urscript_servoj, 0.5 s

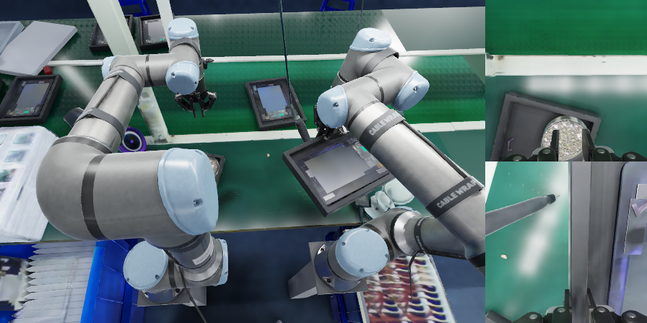R joints -67 -69 -115 -89 100 88, 332 -229 277, -12 14 -98, -91 -42 5, 15. L joints -89 -92 -103 -75 90 1, 494 158 233, -1 0 -100, 0 -100 0, 25. Camera -142 43 936, 52 -3 -85, -6 -100 0
servoj([-1.1649, -1.2121, -2.0117, -1.5488, 1.7527, 1.5442]) # right
rq_move(211) # right
servoj([-1.5504, -1.5990, -1.8034, -1.3142, 1.5732, 0.0189]) # left
rq_move(183) # left

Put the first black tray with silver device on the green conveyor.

servoj([-1.6390, -1.3921, -1.9276, -1.3879, 1.7496, 1.8744]) # right
rq_move(254) # right
rq_move(185) # left
